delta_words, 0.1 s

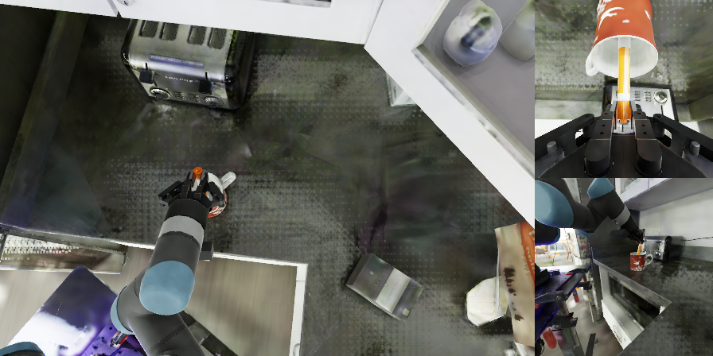R -149 770 210, 2 61 79, -100 1 2, 15. Camera 930, 0 96 26, 100 0 0

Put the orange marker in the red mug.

R down 11 near 1 tipaway 0 close 15
